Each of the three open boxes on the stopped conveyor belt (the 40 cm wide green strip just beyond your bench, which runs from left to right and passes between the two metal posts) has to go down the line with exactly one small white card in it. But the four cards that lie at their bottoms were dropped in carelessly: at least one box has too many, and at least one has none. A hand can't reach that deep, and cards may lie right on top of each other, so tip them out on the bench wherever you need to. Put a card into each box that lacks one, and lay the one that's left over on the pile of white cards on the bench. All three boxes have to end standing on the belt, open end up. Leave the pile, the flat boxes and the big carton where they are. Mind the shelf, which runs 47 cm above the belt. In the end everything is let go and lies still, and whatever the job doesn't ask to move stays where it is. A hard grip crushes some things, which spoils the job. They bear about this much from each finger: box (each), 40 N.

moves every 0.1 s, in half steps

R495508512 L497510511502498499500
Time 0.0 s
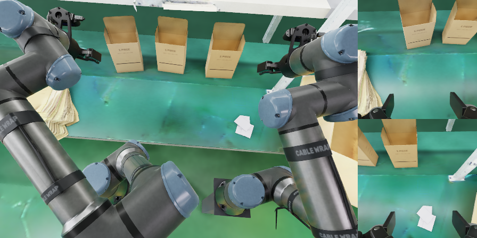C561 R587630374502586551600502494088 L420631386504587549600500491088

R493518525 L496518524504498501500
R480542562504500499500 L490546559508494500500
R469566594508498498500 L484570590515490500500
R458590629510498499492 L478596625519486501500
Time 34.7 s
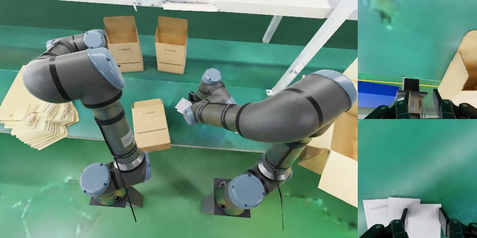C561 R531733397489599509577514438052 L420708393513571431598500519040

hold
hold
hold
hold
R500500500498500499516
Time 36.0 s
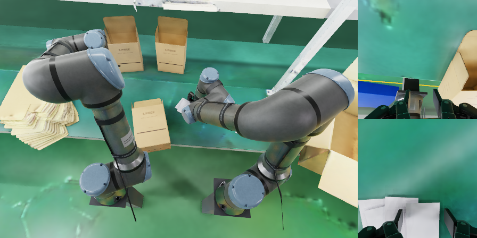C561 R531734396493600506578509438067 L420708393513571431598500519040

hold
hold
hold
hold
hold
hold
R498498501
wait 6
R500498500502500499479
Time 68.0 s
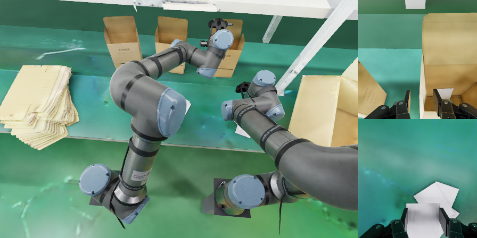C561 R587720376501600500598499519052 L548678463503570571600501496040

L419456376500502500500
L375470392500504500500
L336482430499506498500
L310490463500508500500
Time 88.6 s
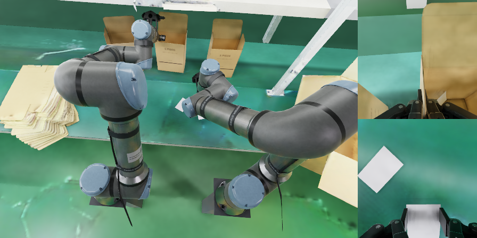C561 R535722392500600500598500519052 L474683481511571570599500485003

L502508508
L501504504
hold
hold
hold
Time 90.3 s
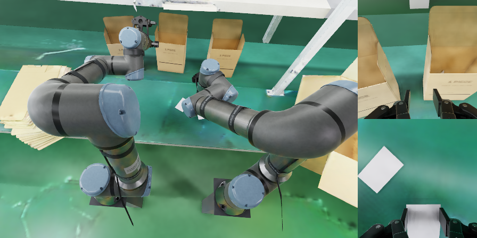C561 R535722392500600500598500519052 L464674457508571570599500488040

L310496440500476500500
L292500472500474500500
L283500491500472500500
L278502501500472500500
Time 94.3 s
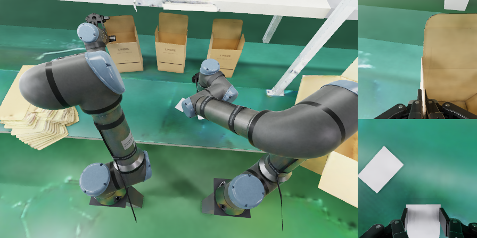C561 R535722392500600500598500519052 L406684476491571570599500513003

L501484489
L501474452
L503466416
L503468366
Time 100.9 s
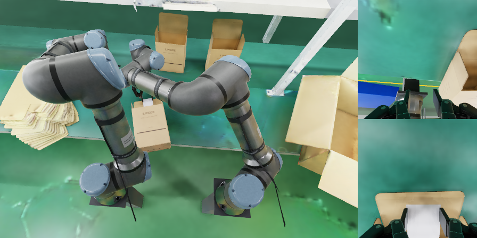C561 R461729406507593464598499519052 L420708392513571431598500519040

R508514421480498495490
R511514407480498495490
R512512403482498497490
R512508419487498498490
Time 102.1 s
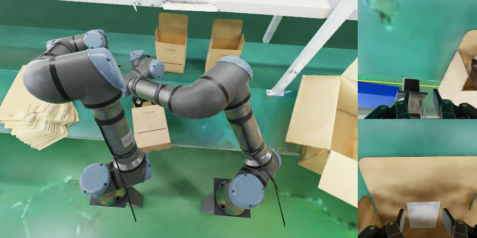C561 R464732390510588454598499520063 L420708392513571431598500519040

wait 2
R497494511
R495488520
R491472555509500502500
R487460585516500504500
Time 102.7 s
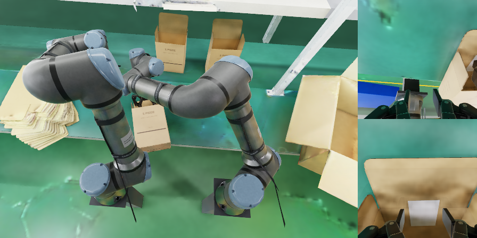C561 R463730392510589455598499520063 L420708392513571431598500519040

R504444624535500507500
R519430655555500511500
R575438645560500512506 L520498505
R624446629560502512505 L540498507
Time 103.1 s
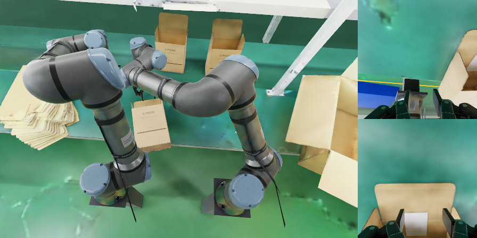C561 R465723408507596472598499520063 L420708393513571431598500519040

R672466592552514508509 L590500518
R702482565545526506509 L632500527
R708498528538560502506 L637500527
R707508497531592499500 L630500525
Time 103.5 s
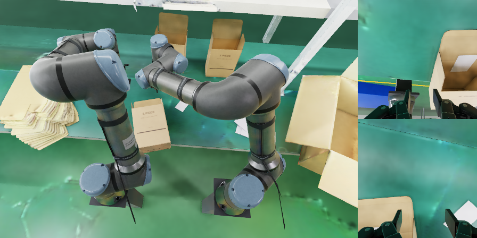C561 R487720416502600491600499509071 L433708395513571431598500519040

R688516473522614498500 L592500517
R671520459516626498500 L559498510
R634520459512608499500 L533498505
R605518466508588500500 L516498504
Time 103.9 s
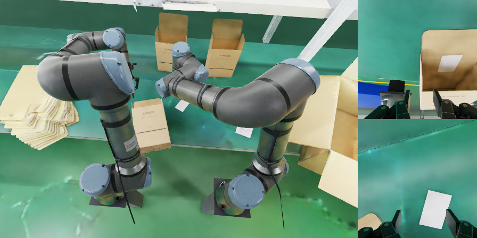C561 R508722413500600498593499463072 L441708397513571431598500519040

R568512476506558498500 L509500502
R542508486504536499500 L504500501
R523504493502520499500
R512504497500510500500
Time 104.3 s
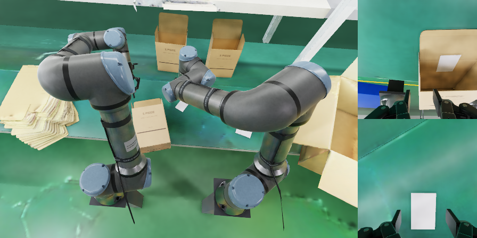C561 R514722410501600500584499446072 L442708397513571431598500519040

R506502500
R502502501
hold
hold
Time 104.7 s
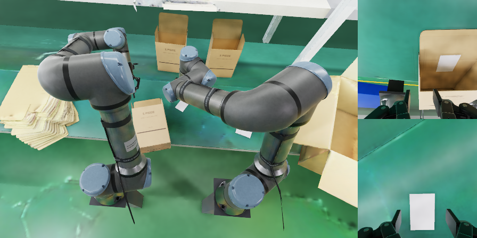C561 R514723410501600500583499444072 L442708397513571431598500519040

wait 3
R500518500 L500508494
R500534500 L501516487
R502560499 L505542467
R503584497 L508562450
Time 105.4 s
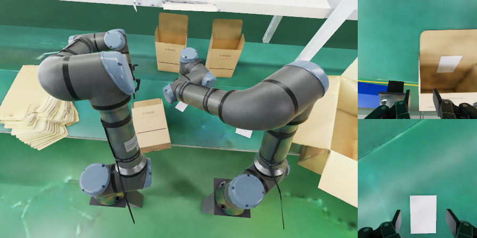C561 R514726411500600500583500444072 L442710395513571431598500519040

R503576497500500500495 L513578430500500500492
R503564497500500500495 L516586416500500500492
R503542497500500500495 L516578418500500500479
R503524497 L515568423500500500479
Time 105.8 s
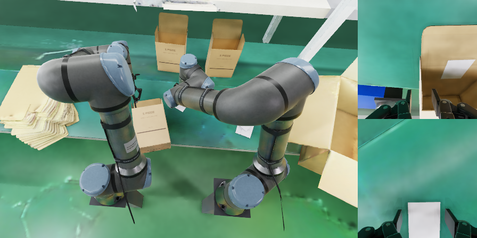C561 R514734411500600500583500444068 L444720387513571431598500519034

R501514498 L513548442500500500479
R501506498 L509534458500500500483
R501504498 L505520474500500500490
L504510484
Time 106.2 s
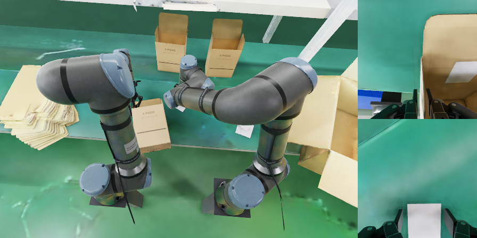C561 R514735410500600500583500444067 L445725381513571430598500519016

L502504493
L501502496
hold
hold
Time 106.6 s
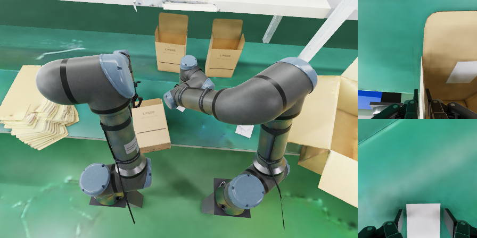C561 R515735410500600500583500444067 L445725380513571431598500519015

hold
hold
R500500500500500500479 L501498502500500500485
R500500500500500500479 L501496502500500500485
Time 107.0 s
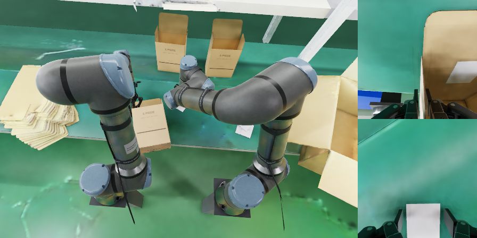C561 R515735410500600500583500444067 L445725380513571431598500519015

R500500500500500500479 L501496502500500500485
L501494502
R500500500500500500488 L501496502500500500493
R500500500500500500494
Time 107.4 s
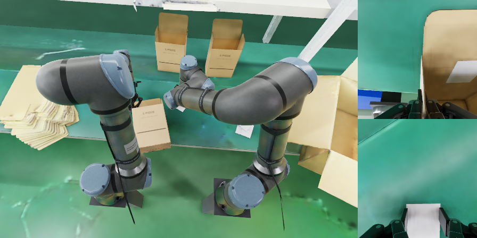C561 R515735410500600500583500444052 L445725380513571431598500519003

R500500500500500500494
R500500500500500500494
hold
R500490500 L496486507506500500497
R500478500 L491472513513500502497
R506448498 L478432533531500506497
R512418497 L466398549548502509497
R557414480 L452362566564502513497
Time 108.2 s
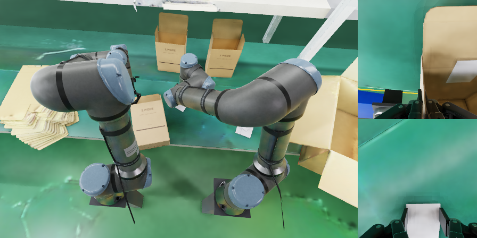C561 R515731410501600500583499444052 L443718384512578439598500519003

R602422463 L442336581577504513497
R646442444 L430326597590504516497
R678462430 L419324609599504517497
R694476423 L409338620607504519497
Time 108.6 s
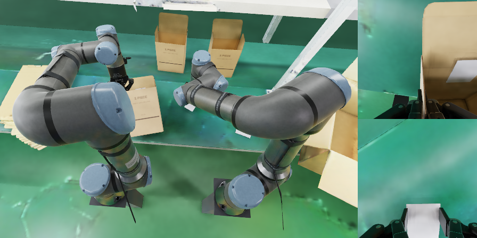C561 R530723404500600500583499444052 L436698395506595470599500517003

R702484419 L402352628612504520497
R705488418 L398374637614504519497
R707490416 L396392644616504519497
R707490416 L393416658616506519497
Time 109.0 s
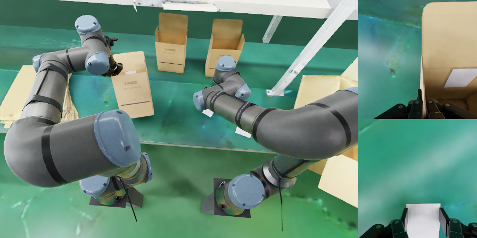C561 R555721395500600500583499444052 L424682412498599517599499516003

R707492416 L393438670614506519497
R707492416 L402462686602504516497
R709492415 L412482700592504515497
R688512423 L432500711567504510497
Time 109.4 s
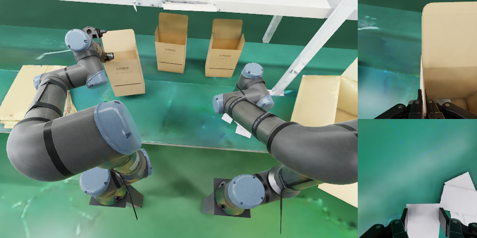C561 R580721385500600500583500444052 L412677435492581558599500514003

R667532429 L450510718548502507497
R621552449 L468518721528502504497
R581564464 L480522726515500502497
R546560479 L489534686507500502497
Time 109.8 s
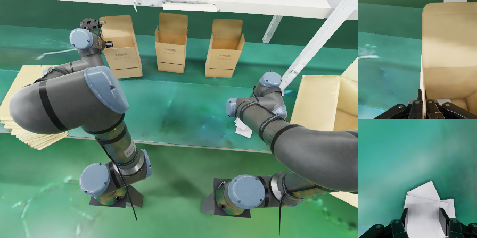C561 R596725378500600500583500444052 L407678461491571569599500513003

R526552488 L493542643
R513534494500500500514 L498540594
R508520498500500500514 L500536556
R504510499500500500514 L498526530
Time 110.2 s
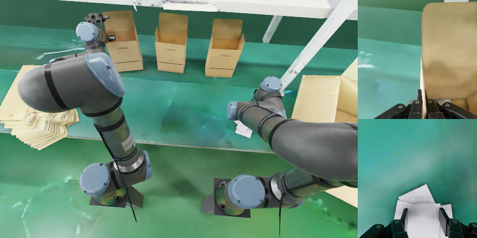C561 R598730377500600500583500444054 L407682474491571570599500513003

R502506499500500500514 L498516515
R502504499500500500510 L498510507
L499506502
L499506502
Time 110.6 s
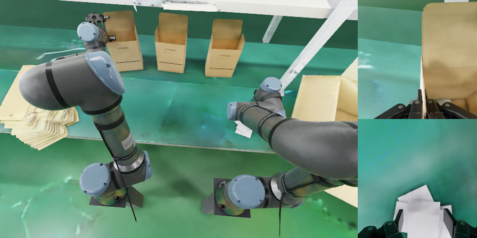C561 R598731377500600500583500444066 L407683476491571570599500513003

L498504501
L500504500
hold
hold
hold
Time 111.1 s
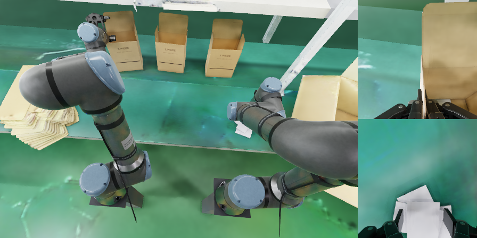C561 R598731377500600500583500444066 L406683476491571570599500513003

R498482501 L500500500500500500537
R498466501 L500500500500500500537
R500416500 L502492491500500500537
R502372501 L502482485500500500537
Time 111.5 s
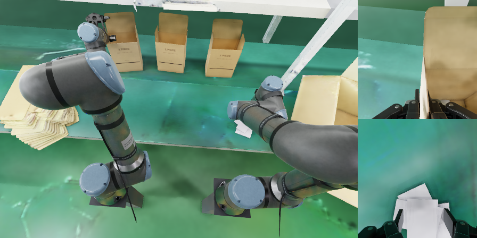C561 R598727377500600500583499444066 L407683476491571570599500513018

R509338502 L504456457500500500529
R513316501 L508432433500500500515
R515336500 L508432383
R514362498 L511438341
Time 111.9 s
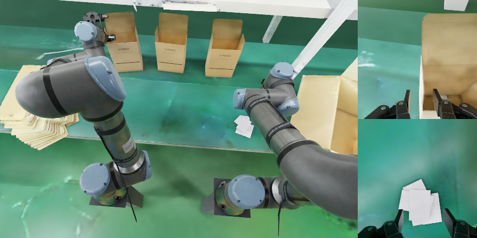C561 R600708377500600500583499444066 L407677468491571570599500513040

R510404497 L486444313
R506440498 L462448295
R504466499 L440452299
R502482501 L425454305
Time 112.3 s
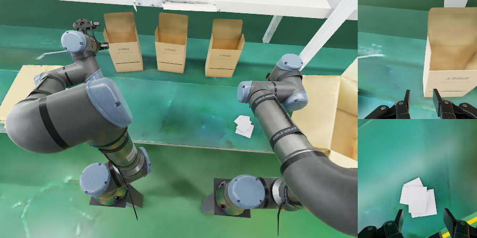C561 R601699377500600500583499444066 L404670445491571570599500513040

R501490502 L433462340
R501494502 L443470375
L464480417
L477488450
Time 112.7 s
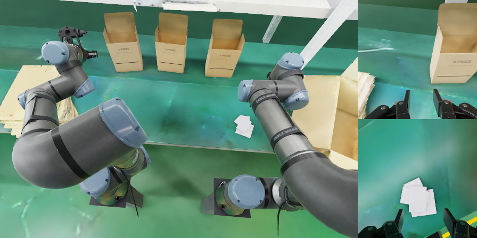C561 R601698377500600500583500444066 L396667429491571570599500513040

L488492474
L494496487
L498498494
L499498496
